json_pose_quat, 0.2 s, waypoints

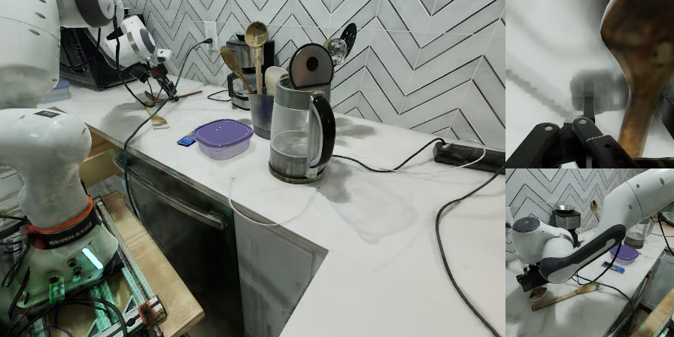R 528 -533 11, -1 -32 -95, 100 -4 0, 56. Camera -599 -59 403, 63 -53 -57, -66 -75 -2
{"arm": {"position": [0.528, -0.533, 0.011], "rotation": [0.113, 0.711, 0.685, -0.114], "gripper": 0.056}}

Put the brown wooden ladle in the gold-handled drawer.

{"arm": {"position": [0.529, -0.532, 0.015], "rotation": [0.114, 0.710, 0.685, -0.116]}}
